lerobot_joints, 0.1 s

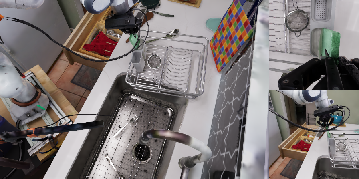R joints -4 1 -15 -112 -10 128 -50, 590 -226 427, 19 -23 -95, -56 78 -30, 4. Camera 149 -723 1135, 30 34 -89, 74 -67 0
{"j1.pos": -3.6, "j2.pos": 0.7, "j3.pos": -15.1, "j4.pos": -111.7, "j5.pos": -9.6, "j6.pos": 127.6, "j7.pos": -49.8, "grip.pos": 5}

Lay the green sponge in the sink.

{"j1.pos": -2.9, "j2.pos": -2.0, "j3.pos": -14.8, "j4.pos": -108.4, "j5.pos": -10.6, "j6.pos": 120.5, "j7.pos": -49.4, "grip.pos": 0}
